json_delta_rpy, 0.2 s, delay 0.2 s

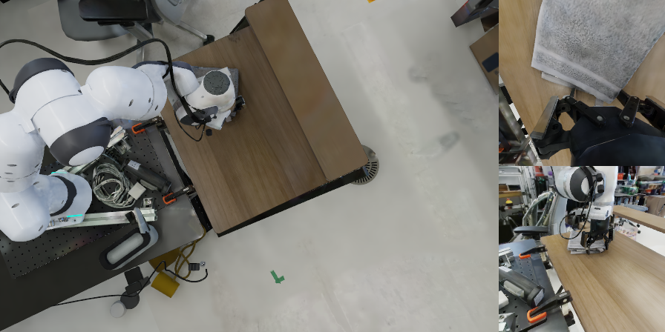R 570 77 3, 1 0 -100, 100 0 1, 90. Camera 511 -268 1326, 5 11 -99, 92 -39 0

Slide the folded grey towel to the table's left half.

{"arm": {"position": {"x": -0.3, "y": -1.1, "z": -0.5}}}
